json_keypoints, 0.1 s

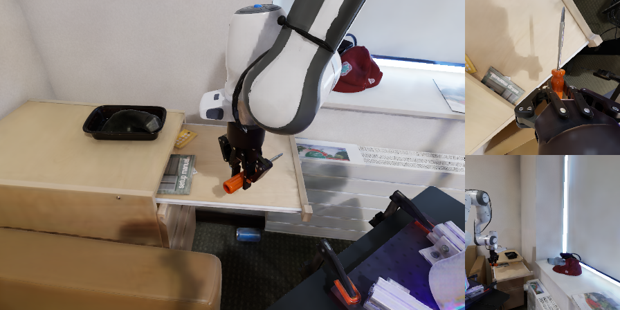R 417 148 49, 0 -1 -100, -99 -14 0, 30. Camera 78 429 480, 62 -46 -64, -56 -83 6
{"arm": {"points": [417.0, 148.7, 169.2, 441.5, 151.6, 49.1, 391.6, 144.3, 49.3]}}

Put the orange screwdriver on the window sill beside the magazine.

{"arm": {"points": [416.5, 149.1, 169.8, 425.8, 149.8, 49.8, 406.0, 146.9, 49.9]}}
